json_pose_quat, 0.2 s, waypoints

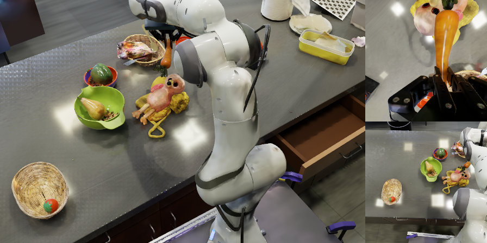R 655 -150 211, 1 -9 -100, 59 80 -7, 18. Camera -443 454 1118, 58 -35 -73, -52 -85 0
{"arm": {"position": [0.655, -0.150, 0.211], "rotation": [0.021, 0.310, 0.949, -0.041], "gripper": 0.018}}

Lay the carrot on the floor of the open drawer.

{"arm": {"position": [0.609, -0.281, 0.206], "rotation": [0.000, 0.394, 0.919, -0.034], "gripper": 0.000}}
